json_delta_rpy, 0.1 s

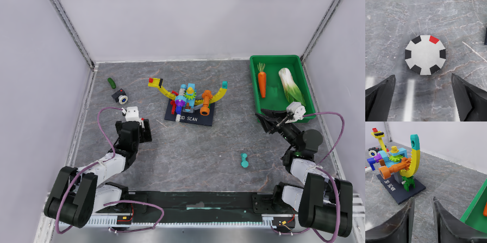R 295 -234 202, 75 64 15, 65 -76 0, 24. L 303 264 53, 86 8 -50, 9 -100 -1, 80. Camera -149 24 948, 48 4 -88, 1 -100 -4

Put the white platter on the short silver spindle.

{"left": {"position": {"x": 6.5, "y": -0.1, "z": -5.3}, "rotation": {"roll": 0.0, "pitch": 0.1, "yaw": 0.1}}}
